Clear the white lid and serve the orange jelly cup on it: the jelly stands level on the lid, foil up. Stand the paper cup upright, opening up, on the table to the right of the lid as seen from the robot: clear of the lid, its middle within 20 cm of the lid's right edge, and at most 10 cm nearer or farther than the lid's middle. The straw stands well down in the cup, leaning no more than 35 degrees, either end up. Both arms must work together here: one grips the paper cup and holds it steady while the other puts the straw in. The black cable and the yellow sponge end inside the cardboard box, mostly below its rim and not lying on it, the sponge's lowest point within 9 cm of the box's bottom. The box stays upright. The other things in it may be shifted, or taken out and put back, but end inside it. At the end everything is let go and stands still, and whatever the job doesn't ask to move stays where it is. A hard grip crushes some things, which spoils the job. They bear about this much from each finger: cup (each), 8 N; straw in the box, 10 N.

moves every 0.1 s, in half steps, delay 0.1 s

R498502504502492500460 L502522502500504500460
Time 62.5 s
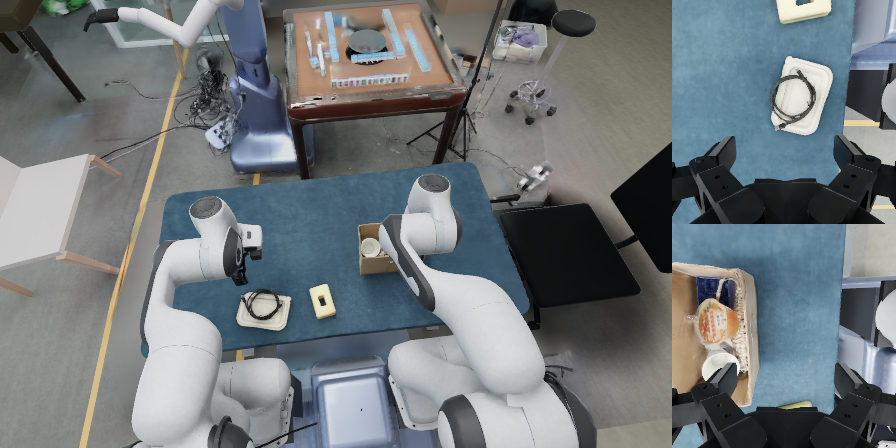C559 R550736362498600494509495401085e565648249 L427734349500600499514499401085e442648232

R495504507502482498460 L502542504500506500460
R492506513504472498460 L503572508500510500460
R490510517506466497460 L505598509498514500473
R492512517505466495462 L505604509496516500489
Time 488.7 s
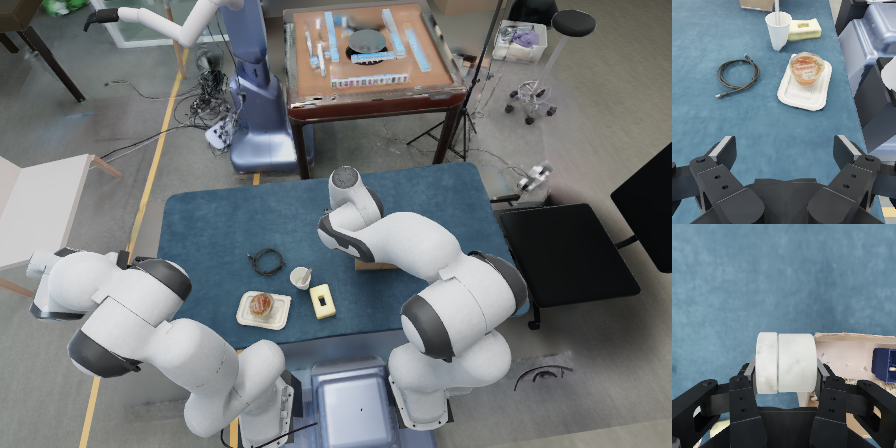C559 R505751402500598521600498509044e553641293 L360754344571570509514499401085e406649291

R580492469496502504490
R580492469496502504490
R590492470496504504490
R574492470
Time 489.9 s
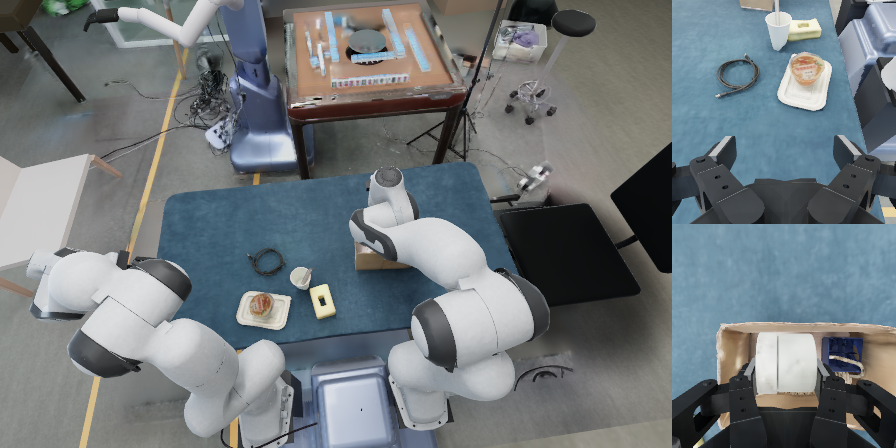C559 R531753402501598519600498504044e557640288 L360754344571570509514499401085e406649291

R521504476
R523504476
R523502476
R519500478
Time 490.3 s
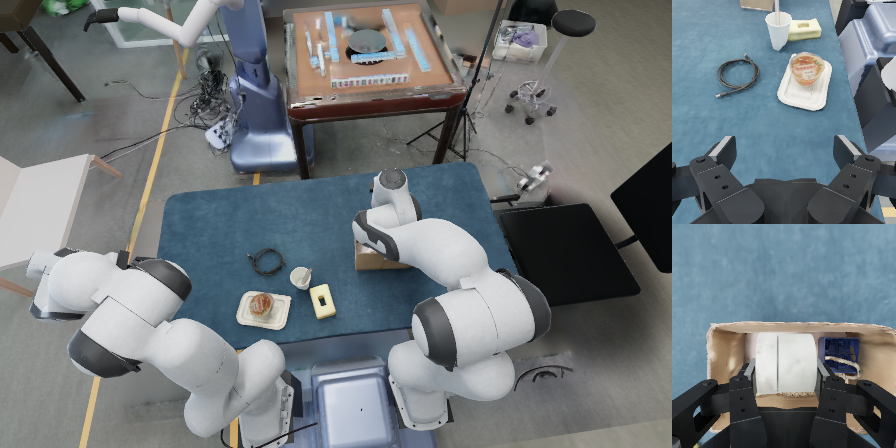C559 R534755402501598519600498504044e557640288 L360754344571570509514499401085e406649291

R515498478
R509496477
R505494478
R505494478
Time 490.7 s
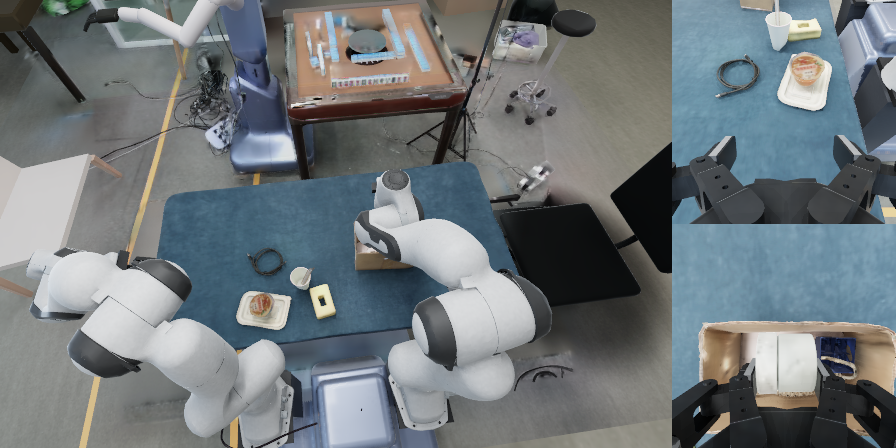C559 R535755402501598519600498504044e558640287 L360754344571570509514499401085e406649291

R505494478
R504494480
R504494484
R499496490
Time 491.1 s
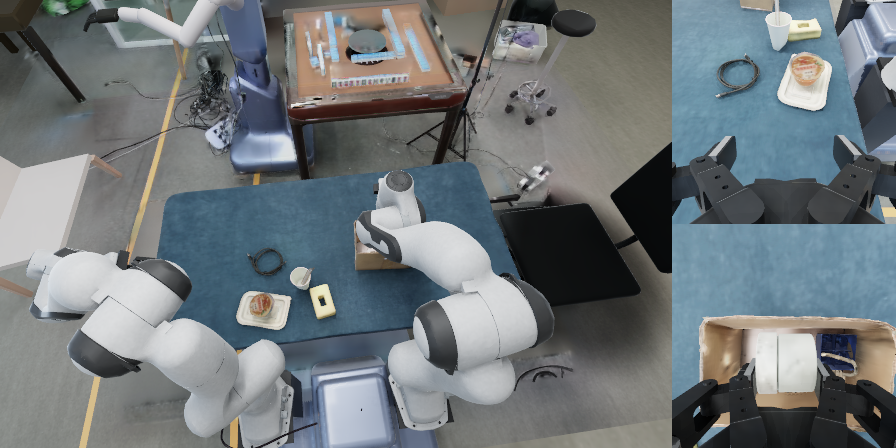C559 R536755399499598519600500505044e558640285 L360754344571570509514499401085e406649291

R496500496
R496502502
R498504504
R499504506
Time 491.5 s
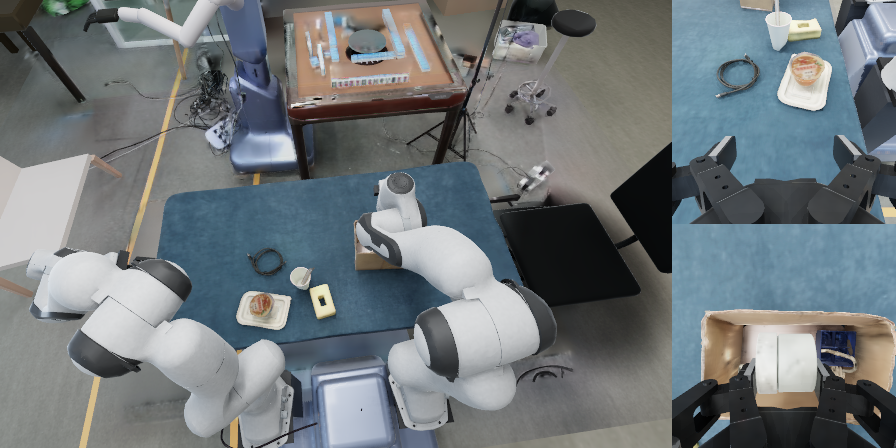C559 R536754398499598519600500505044e558640283 L360754344571570509514499401085e406649291

R499504506
R499504506
R497504506
R497504506
R497504506
R498504504
R498502504
R498500504
R498498504
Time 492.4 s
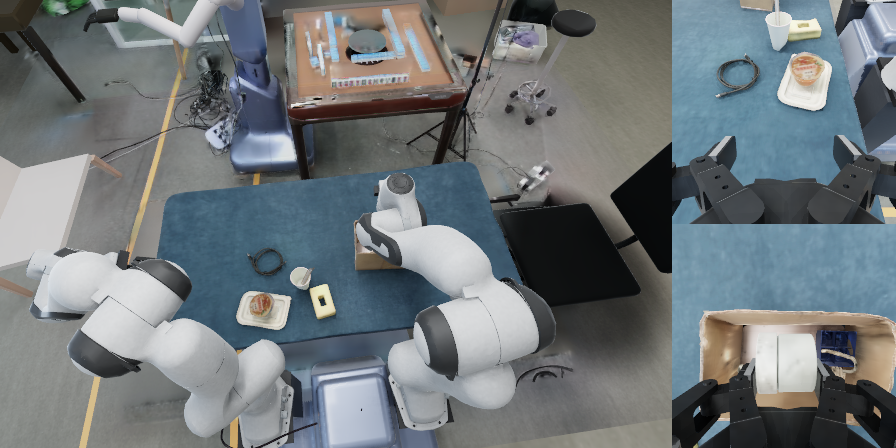C559 R536755398499598519600500505044e558640284 L360754344571570509514499401085e406649291

R498498504
hold
hold
hold
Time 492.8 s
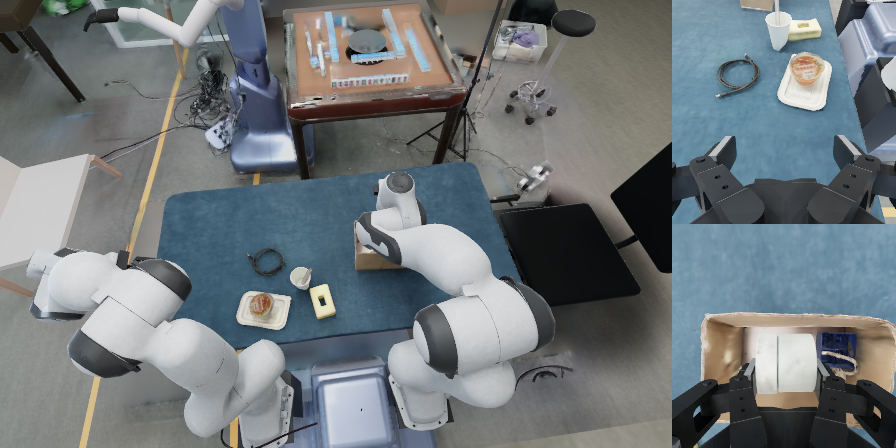C559 R536754399499598519600500505044e558640285 L360754344571570509514499401085e406649291

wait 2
R500514498
R498530500
R496556500
R496580502
R496596502500502498490
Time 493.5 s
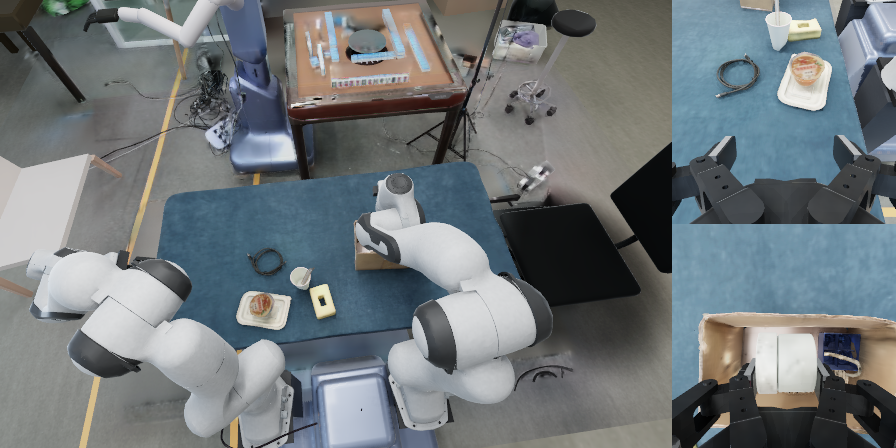C559 R535759400498598519600501506044e557640289 L360754344571570509514499401085e406649291

R498602500
R502598500
R506592501
R508586501
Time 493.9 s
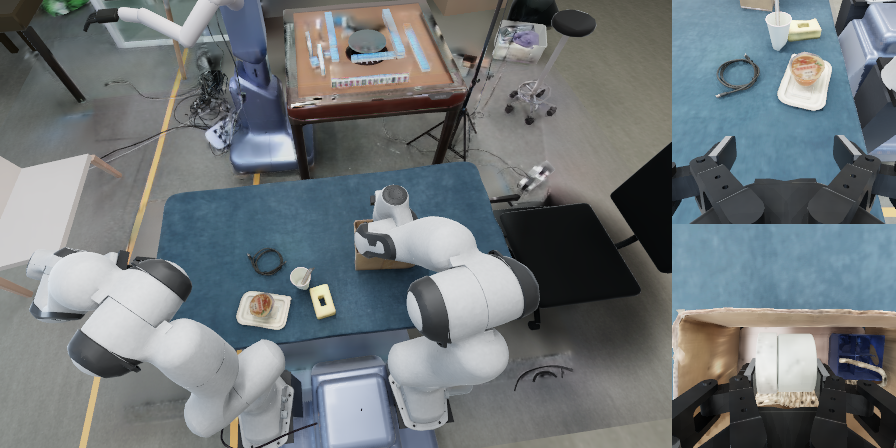C559 R534774400498598518600501505044e556642300 L360754344571570509514499401085e406649291

R508582501
R508582501
R506578499
R508558501
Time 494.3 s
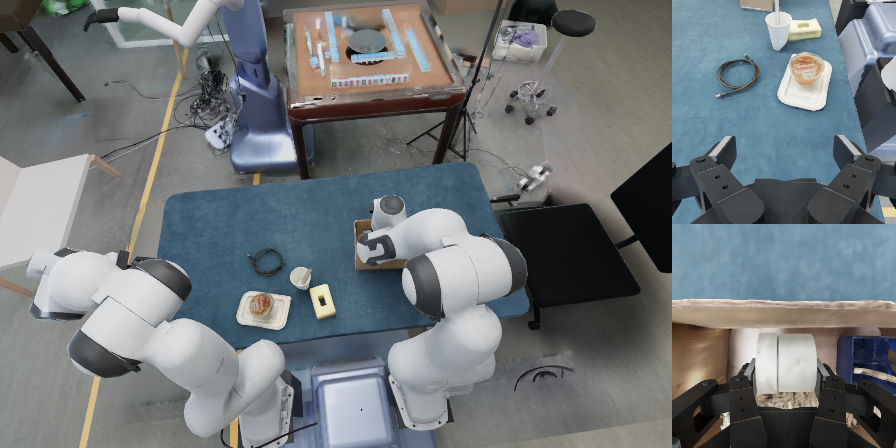C559 R534786400499598518600501504044e556645311 L360754344571570509514499401085e406649291

R508550501
R507542505
R503536506
R501528506
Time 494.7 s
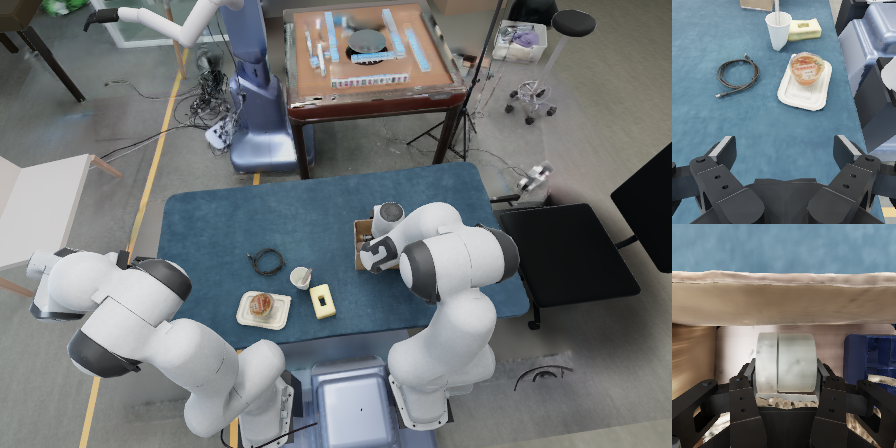C559 R535794399499598518600501504044e555648318 L360754344571570509514499401085e406649291

R499524506
R497520506
R499518506
R500516504
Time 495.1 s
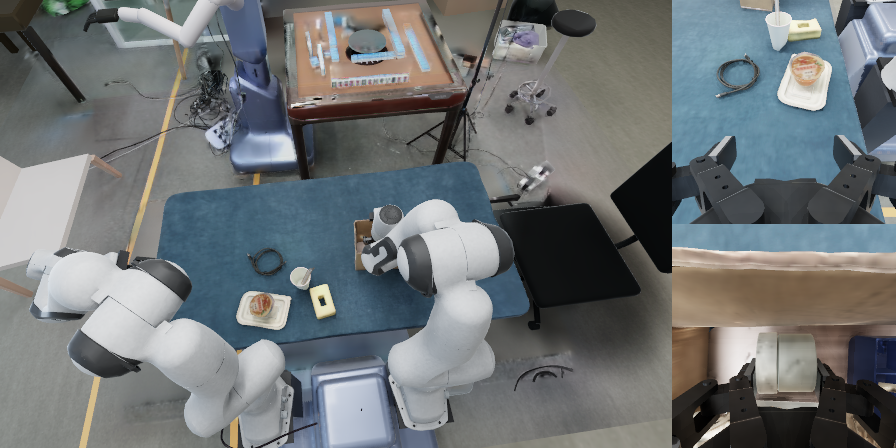C559 R535797400499598518600501504044e555650322 L360754344571570509514499401085e406649291

R500516504
R500518504
R500516504
R500514504
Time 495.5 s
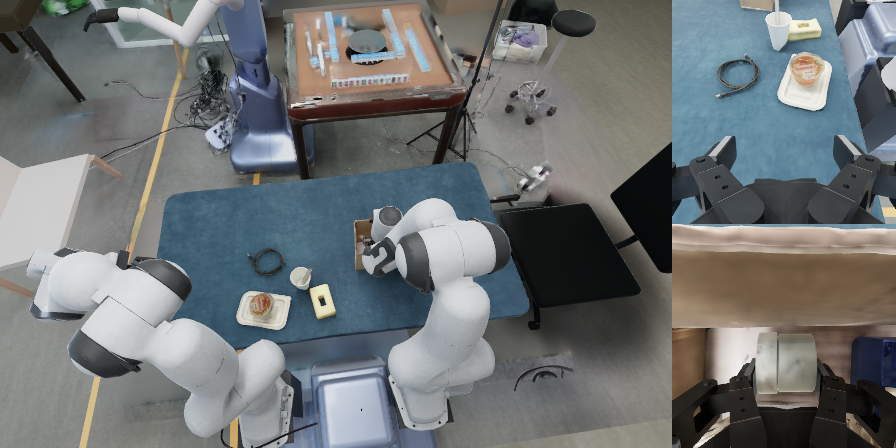C559 R535799400499598518600500504044e554651323 L360754344571570509514499401085e406649291

R500514504
R500514504
R500514504
R500514504502500500516
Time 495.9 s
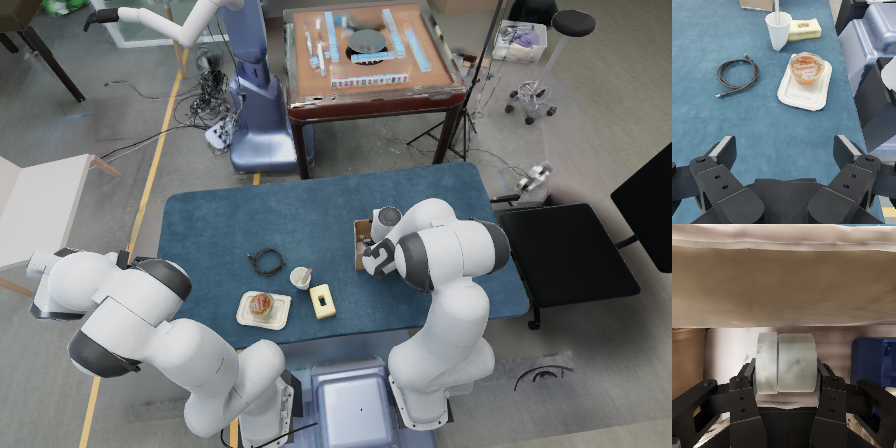C559 R535799400500598518600500504044e554651323 L360754344571570509514499401085e406649291

R500514504500498500516
R500514504500498500516
R502510502500498500507
R502504502
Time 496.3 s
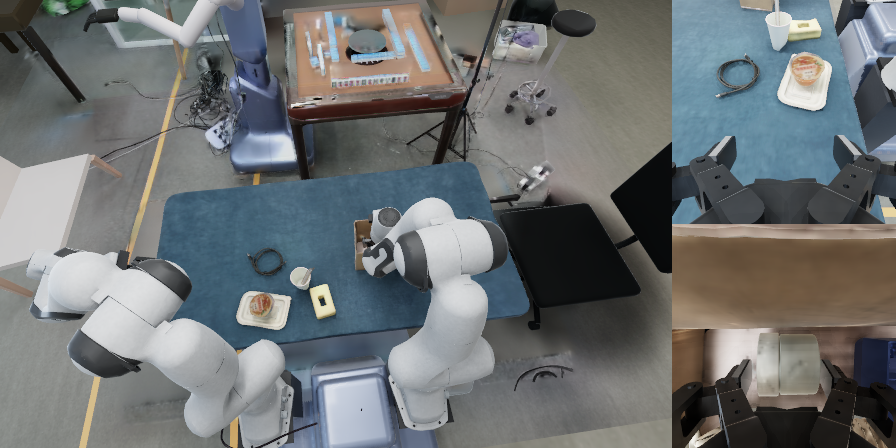C559 R534801400499598518600500504060e554652325 L360754344571570509514499401085e406649291

R504496500
R504490500
R504490500
R502490498
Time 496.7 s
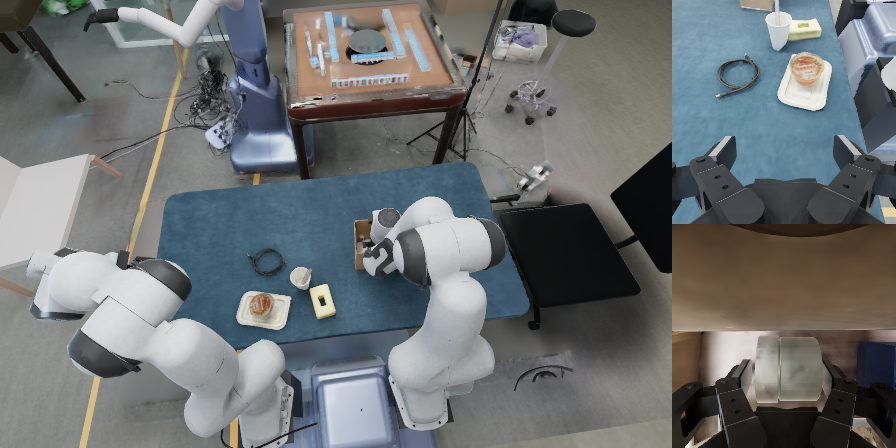C559 R535802401499598518600500504060e554652326 L360754344571570509514499401085e406649291

R500490496
R498492496
R499492494
R499494494
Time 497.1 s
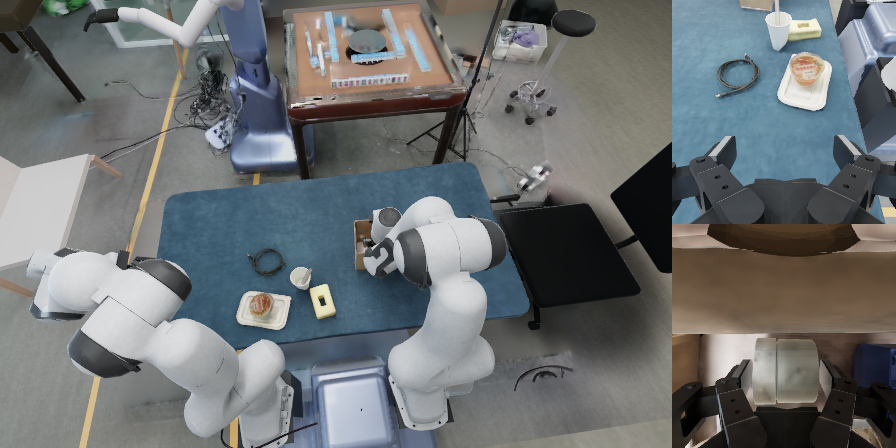C559 R535801401499598519600500504060e554652326 L360754344571570509514499401085e406649291

R499496492
R499498490
R501500490
R501500492
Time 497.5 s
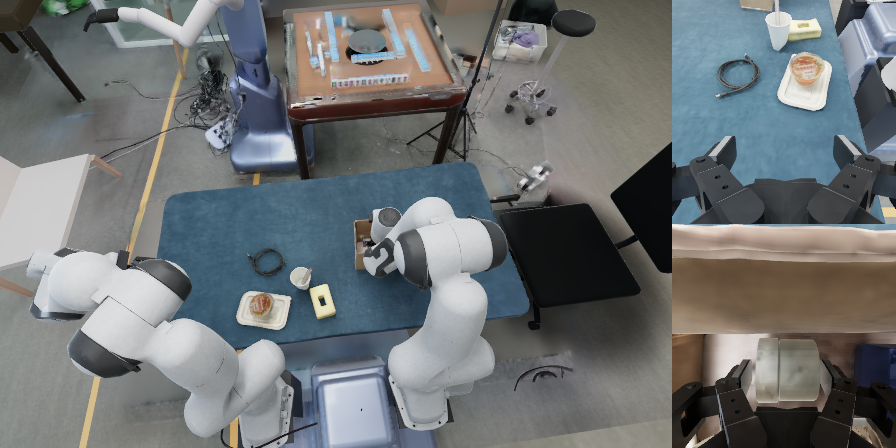C559 R534801401499598519600500504060e554652325 L360754344571570509514499401085e406649291

hold
hold
hold
hold
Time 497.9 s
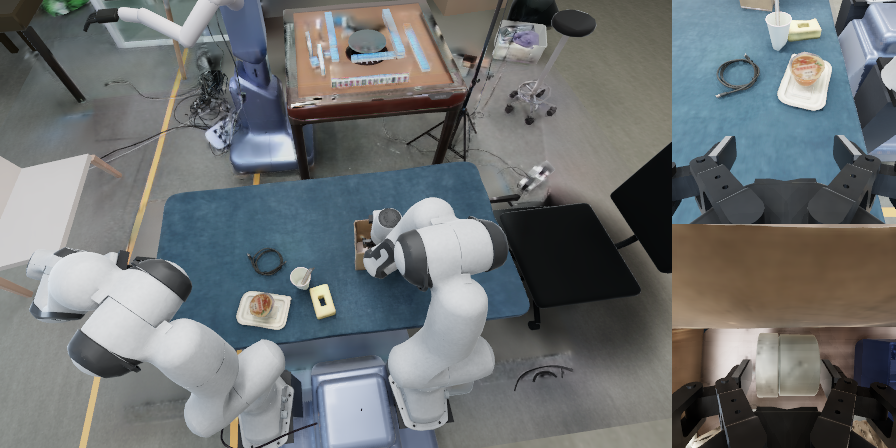C559 R535801400499598519600500504060e554651324 L360754344571570509514499401085e406649291

R500486502
R500472502
R500456502
R502444502
R502422498
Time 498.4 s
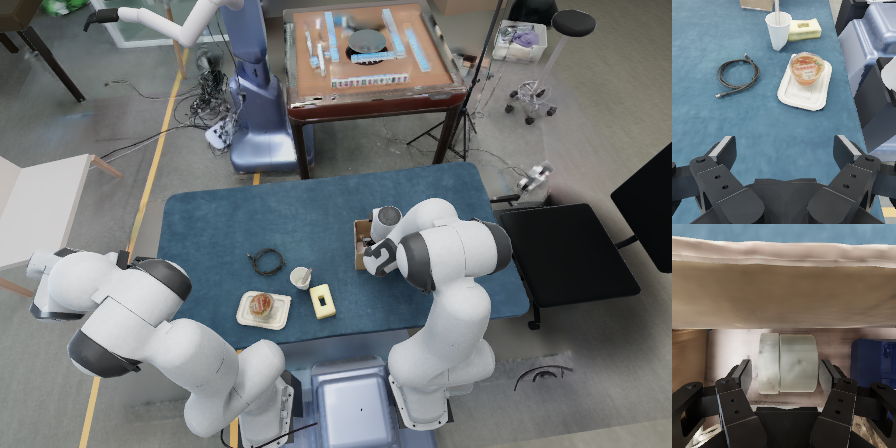C559 R534796400500598518600499504060e555649320 L360754344571570509514499401085e406649291

R500404496
R499382492
R499364492
R495356489
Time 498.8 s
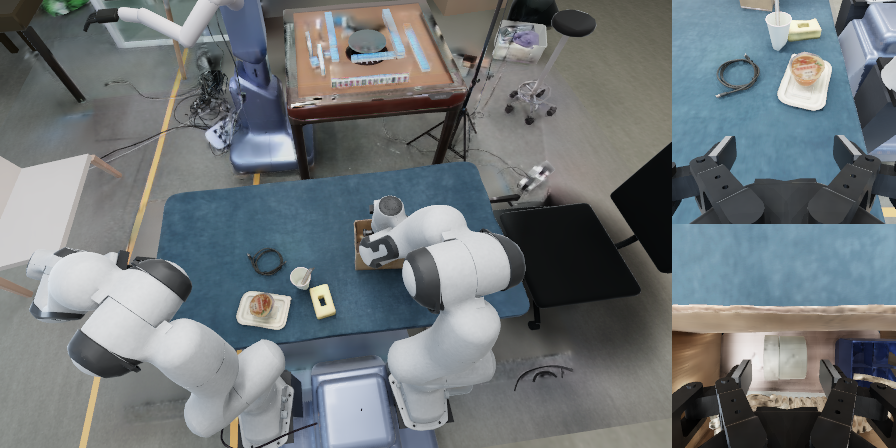C559 R535781401501598518600499503060e556644308 L360754344571570509514499401085e406649291

R493352489
R465384492501502494460
R436416499498504486460
R413448504496506481460
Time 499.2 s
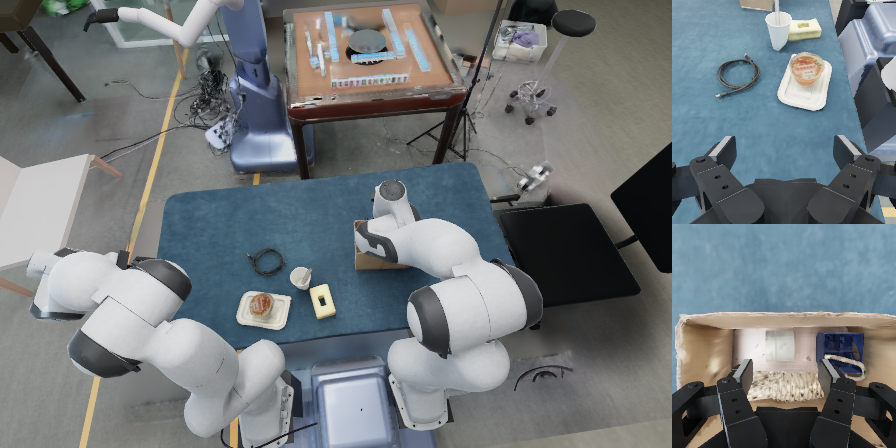C559 R534761399506598519600494502043e555641292 L360754344571570509514499401085e406649291

R398480512495508477460
R393498520495508475471
R388510525493508475483
R408518526492506485500
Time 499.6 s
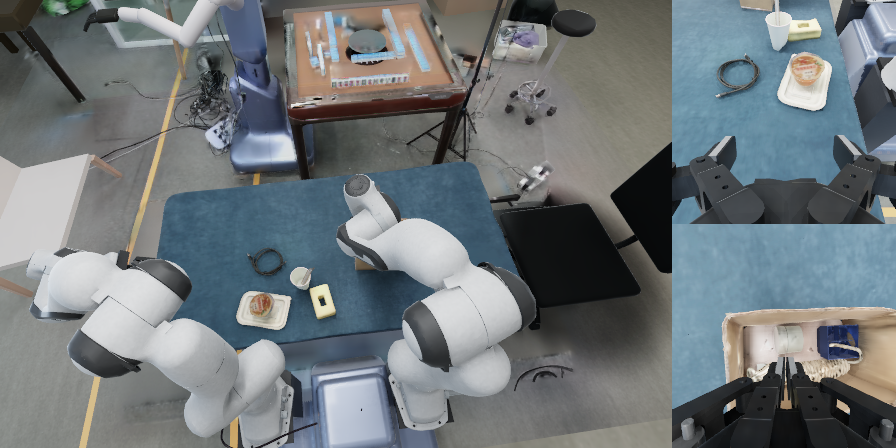C559 R522755398523596518597478496001e552641291 L360754344571570509514499401085e406649291

R406526529492506483500
R404528529490508479500
R396530528491510475500
R390552527489510471499
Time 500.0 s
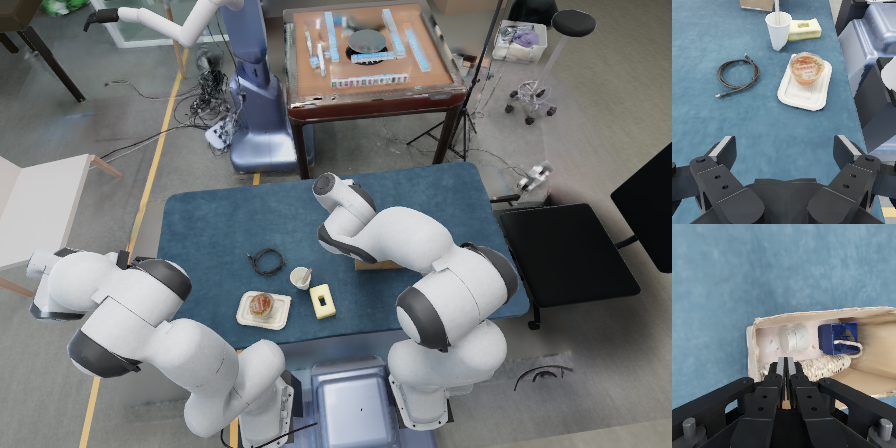C559 R512755400536592515593465491001e549644303 L360754344571570509514499401085e406649291

R394574530488512466499
R416576527489510475499
R440598527487510476499
R465610526487510476499
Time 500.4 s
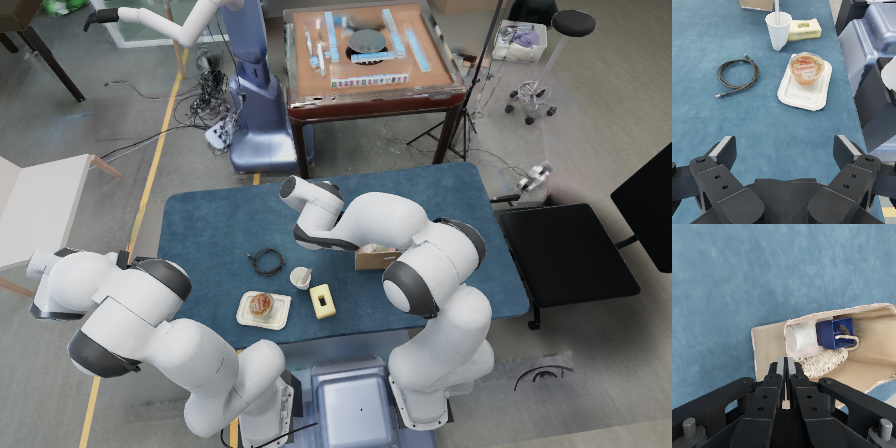C559 R502761402552585511585449487001e543650318 L360754344571570509514499401085e406649291

R479618526487510472499
R480596520490506481499
R478600516490506483499
R481600512492506483499
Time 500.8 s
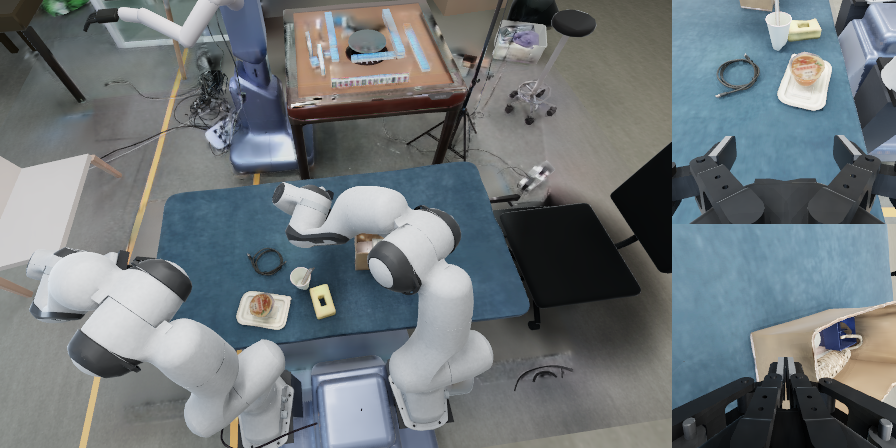C559 R503774404563578506577439484001e537660331 L360754344571570509514499401085e406649291

R485600510492506483499
R483582508493502487499
R483580504493500493499
R486572502493500495499
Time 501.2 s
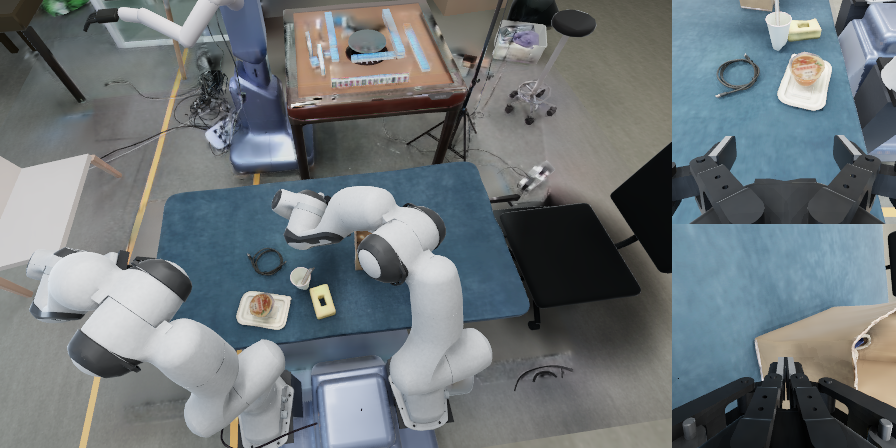C559 R504783406569573503572433482001e533667337 L360754344571570509514499401085e406649291

R488566501494498497499
R488562501494498497499
R486560500
R482556500
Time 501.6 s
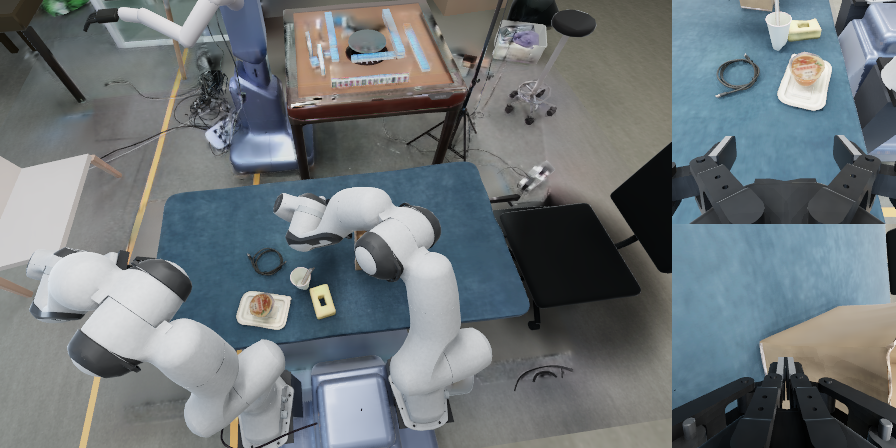C559 R506788406570571502570431482001e532670340 L360754344571570509514499401085e406649291

R482554500
R480554500496496504499
R480554500496496504499
R480556500496496504499
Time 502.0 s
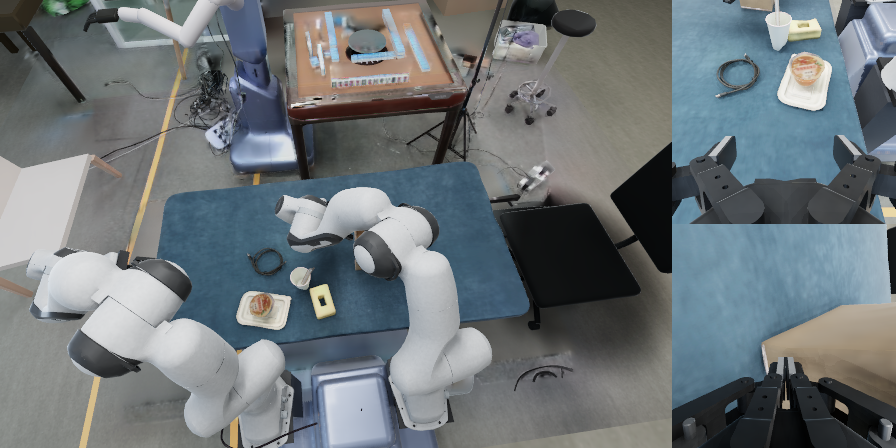C559 R507791406571571501570431482001e532672341 L360754344571570509514499401085e406649291

R480552500496496504499
R478546499496496504499
R476542499498496504499
R476538499498496504499
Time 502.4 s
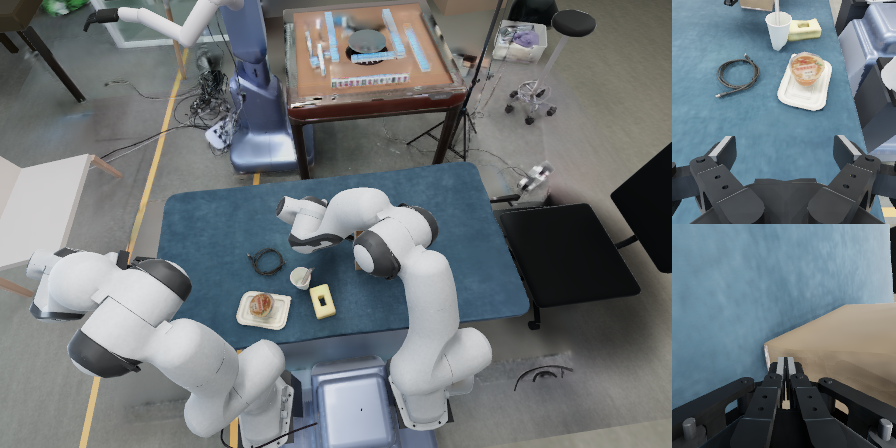C559 R507793406571571501570431482001e531673342 L360754344571570509514499401085e406649291

R476538499498496504499
R476538499496496504499
R480534500496496504499
R486524498
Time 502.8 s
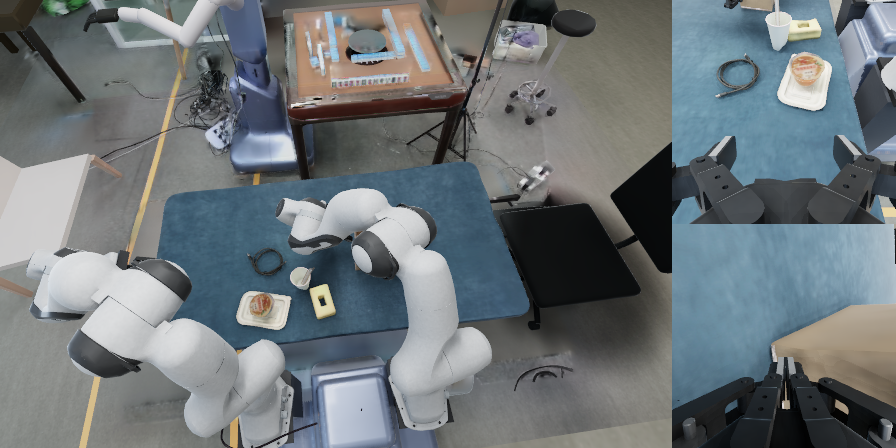C559 R505796406570571502571431483001e530674342 L360754344571570509514499401085e406649291

R492512499
hold
R500494502
R502492500
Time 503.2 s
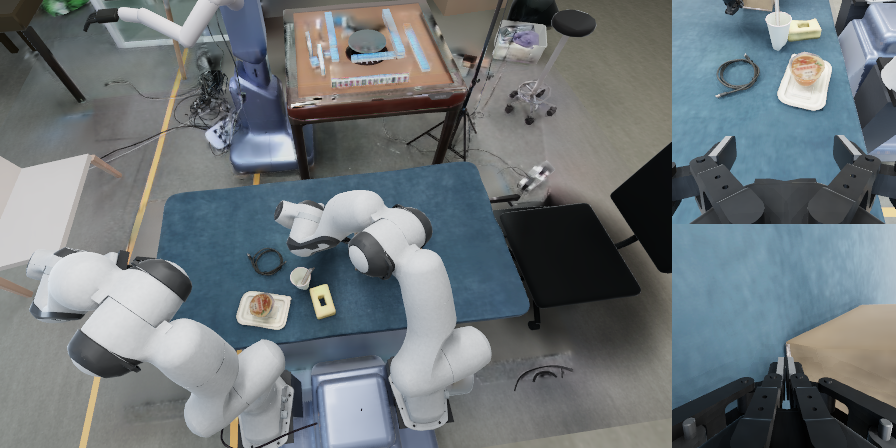C559 R504798406570572502571431484001e529676343 L360754344571570509514499401085e406649291

R502494496
R503496492
R503496492
R503496492
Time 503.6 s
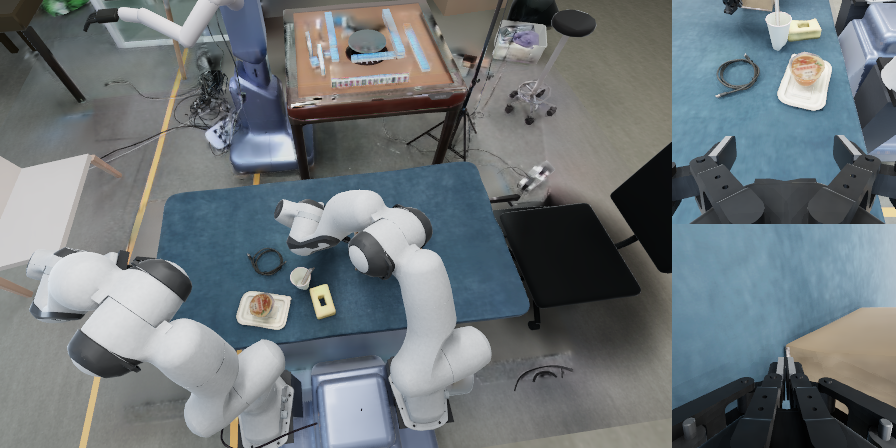C559 R504798407570572502571432485001e529676343 L360754344571570509514499401085e406649291

R503496492
R503496492
R503496494
R505496495
R505496495
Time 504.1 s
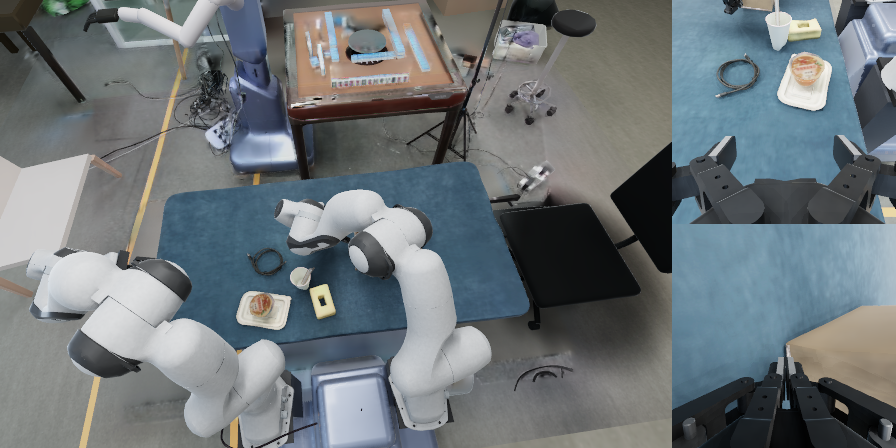C559 R504798406569572501571432484001e529676343 L360754344571570509514499401085e406649291

R502498496
hold
hold
hold
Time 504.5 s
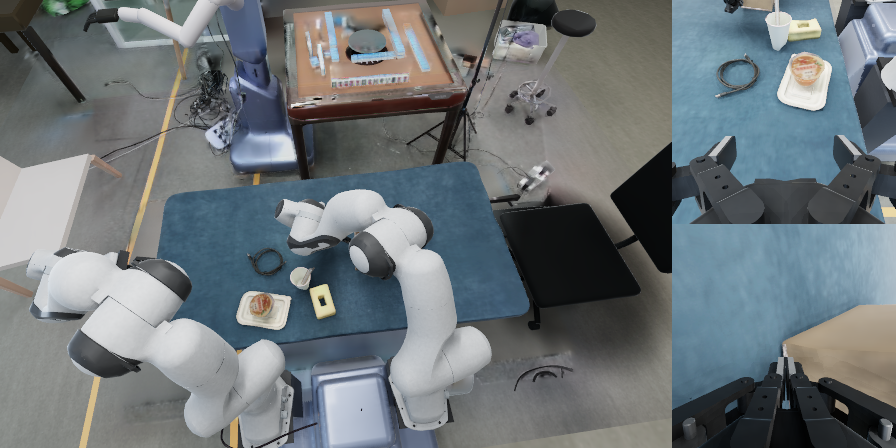C559 R505797406569572501571432484001e530675343 L360754344571570509514499401085e406649291

hold
R508502501
R516502500
R524502501
R530500501
R528500499
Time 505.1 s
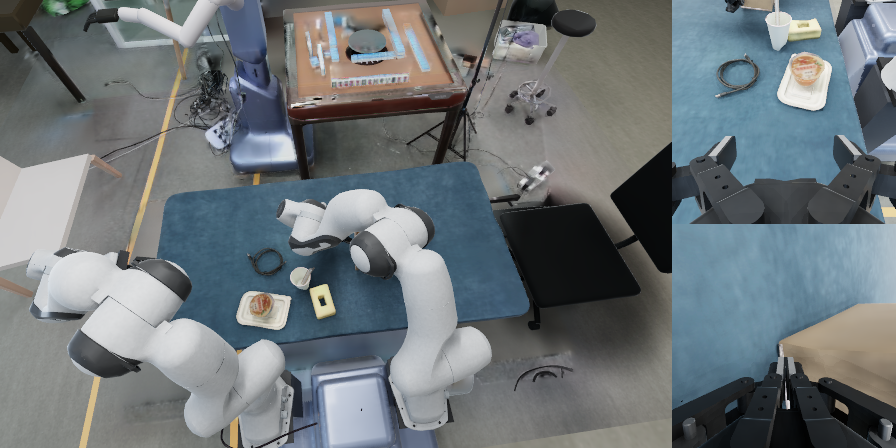C559 R507797405570572500571431484001e530674343 L360754344571570509514499401085e406649291

R527498497
R519498496
R517498494
R519500492
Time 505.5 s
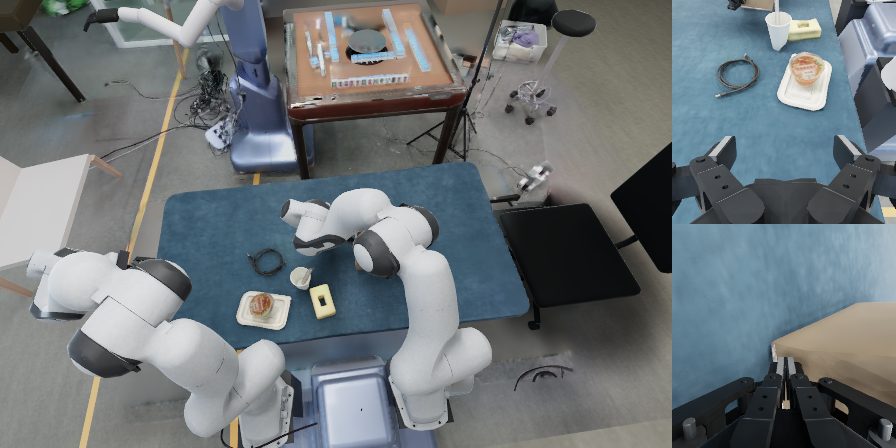C559 R510797404569573500572432484001e532672342 L360754344571570509514499401085e406649291

R517500494
R519502494
R521502492
R519502496
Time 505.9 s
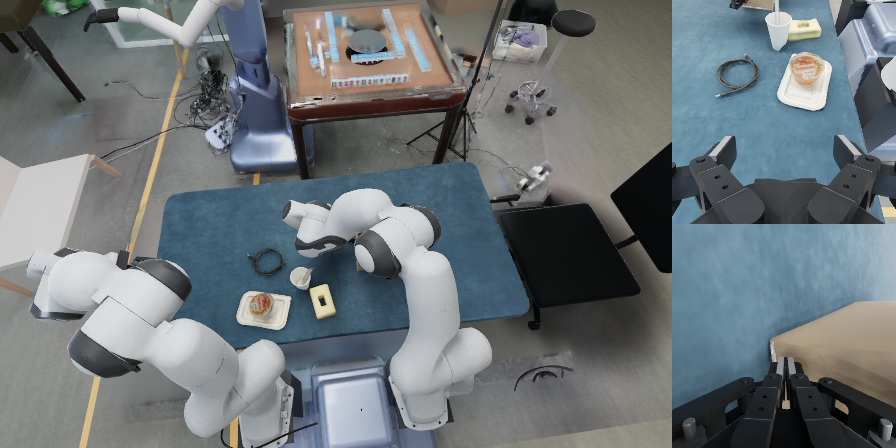C559 R511797403569573500572432485001e533671341 L360754344571570509514499401085e406649291

R516502498
R514504502
R512504503
R510504503
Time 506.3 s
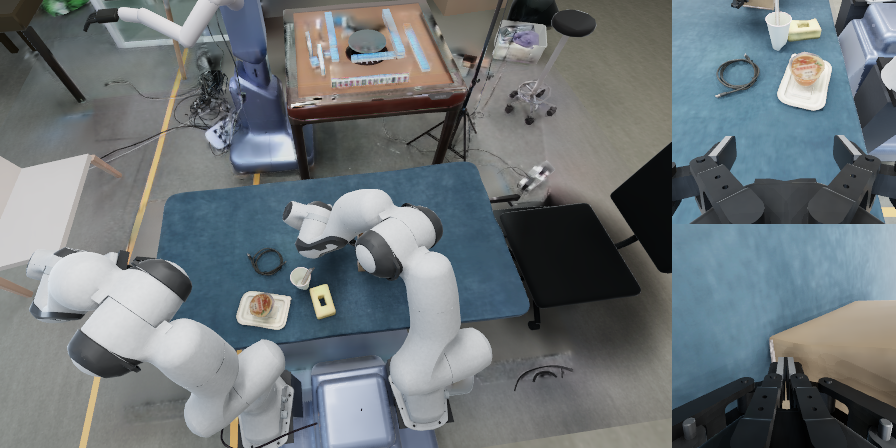C559 R511797402569573500572432485001e533670341 L360754344571570509514499401085e406649291

R510504503
R510504503
R509504505
R507504505
R504502504
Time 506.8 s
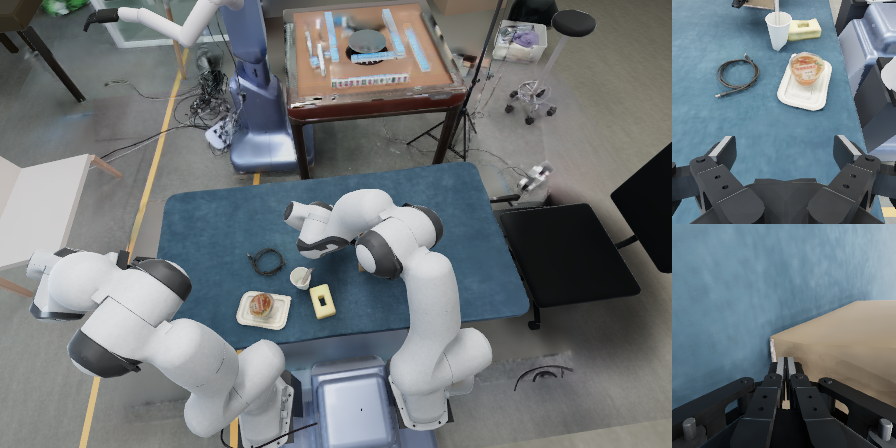C559 R513797402569573500572432485001e533670341 L360754344571570509514499401085e406649291

R502500504
R499500506
R499500506
R498500504
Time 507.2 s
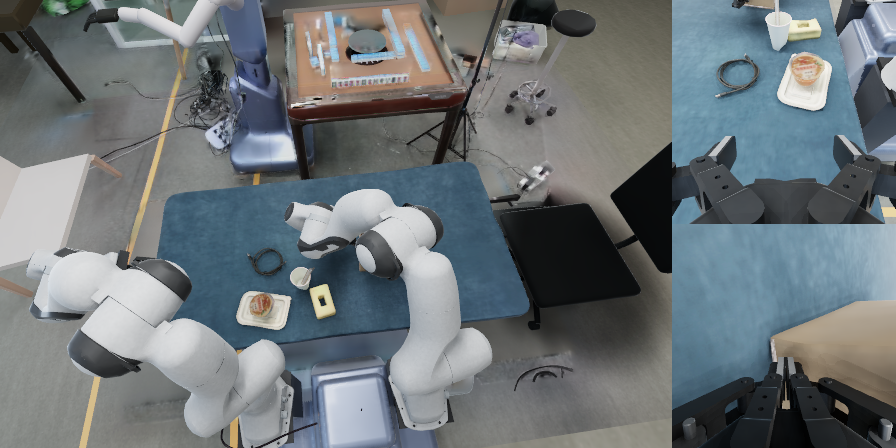C559 R513797402569572501571432484001e533670341 L360754344571570509514499401085e406649291

R498500504
R498500502
R496500502
R496500502
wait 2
R484492500
R470482501
R450460496500498504540
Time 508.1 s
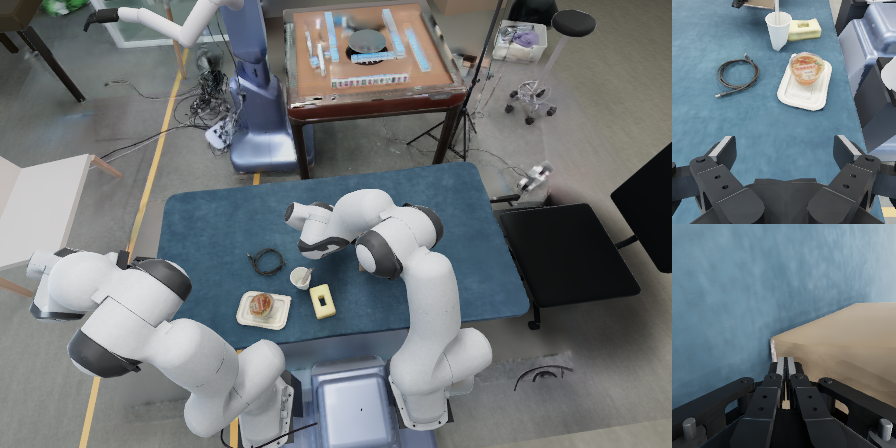C559 R513797403569572502571432484001e533670340 L360754344571570509514499401085e406649291

R435438490497496508540
R437404474494490519540
R445376457487484529540
R456358443481478540540
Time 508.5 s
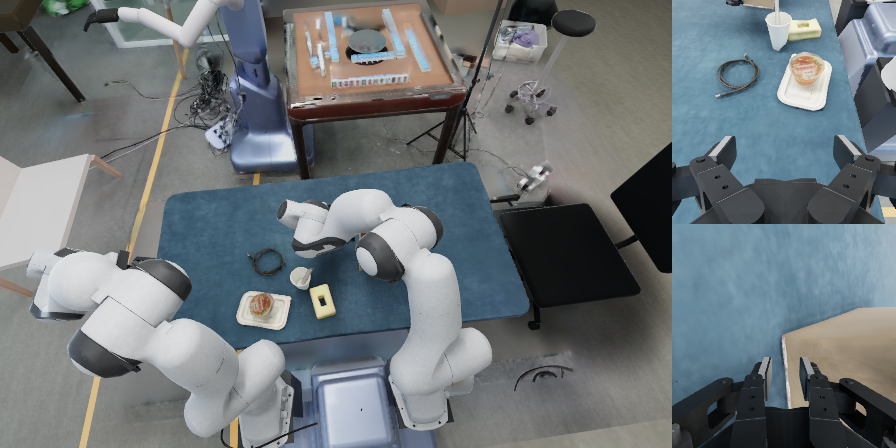C559 R503788403564577506577437488038e535665335 L360754344571570509514499401085e406649291

R469352434481476546540
R480366413482474548536
R484382393484474549524
R486420380485476541513
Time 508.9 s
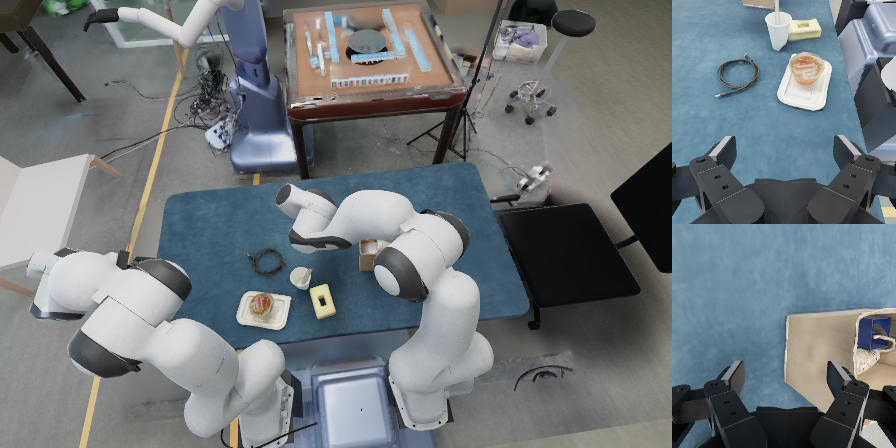C559 R496768395542590506590458503084e542651319 L360754344571570509514499401085e406649291

R488450376488478533500
R490472378489482529500
R491486406491486521500
R492490411491488521500
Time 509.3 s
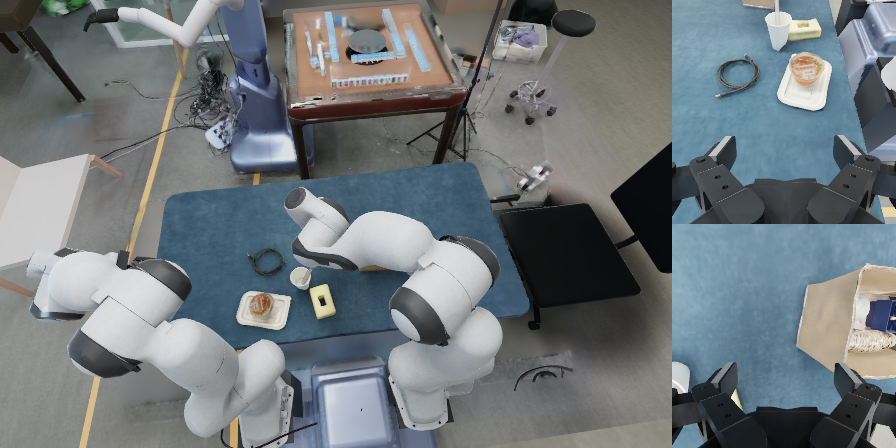C559 R494762379528596506595471514084e547643299 L360754344571570509514499401085e406649291

R487492408491488521500
R482490399491486525500
R484488414494488519500
R484486410496488520500
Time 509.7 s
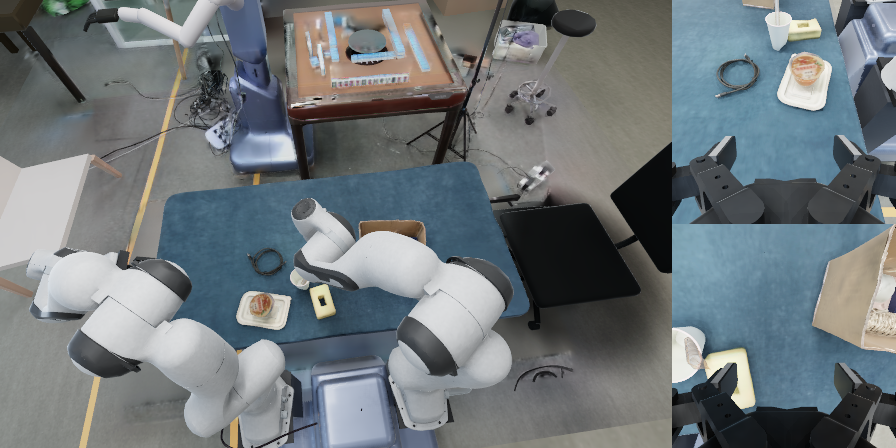C559 R492762368519598503596481519084e549641287 L360754344571570509514499401085e406649291

R483486405493488521500
R480488397493486525500
R486488416493488521500
R485504420496490520500
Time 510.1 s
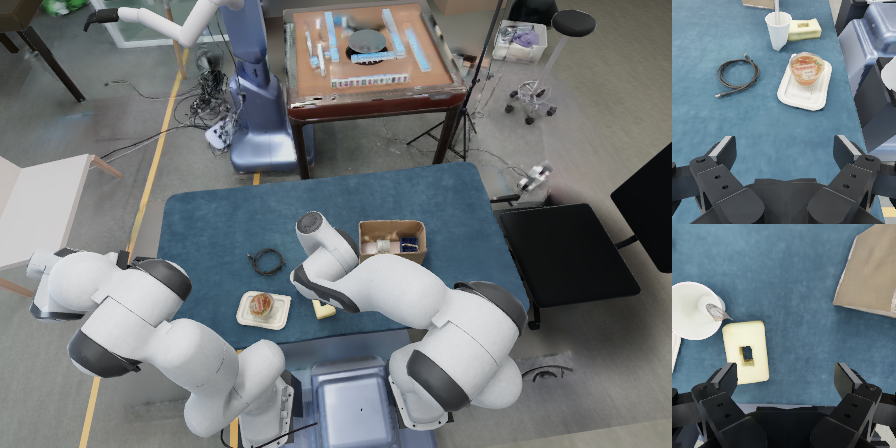C559 R490761355510599502596490525084e552641276 L360754344571570509514499401085e406649291

R483518420496490520500
R479530419494490519500
R480544429494492515500
R480546443495494511500
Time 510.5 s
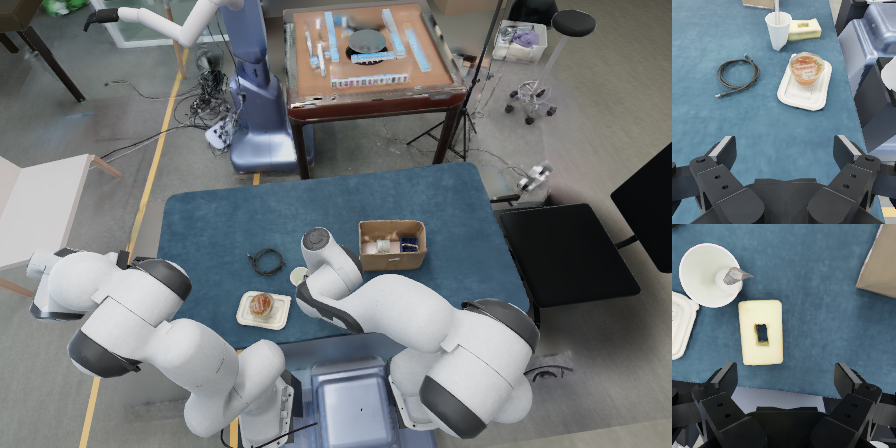C559 R488766345504600502596496529084e554641270 L360754344571570509514499401085e406649291

R481544457495496507500
R480542465495498507500
R477532471493500507500
R475530473493502507500
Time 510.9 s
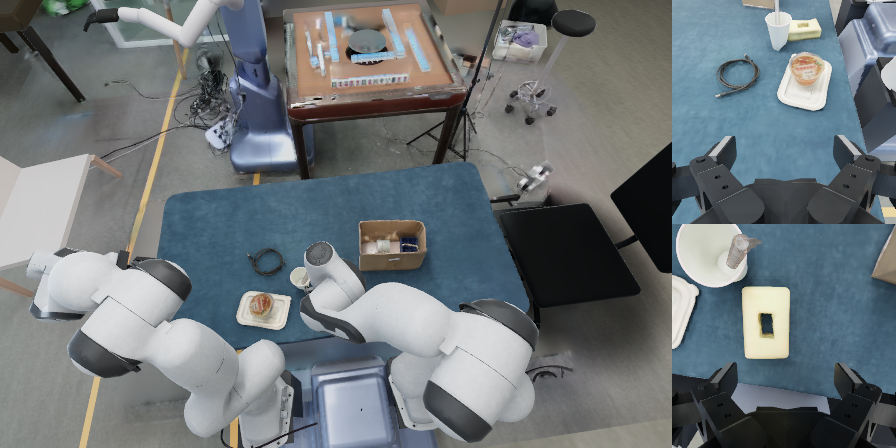C559 R488771341503600503595497531084e555641270 L360754344571570509514499401085e406649291

R475528475493502505500
R473526477493502505500
R474526477491502505500
R476526477491504505500
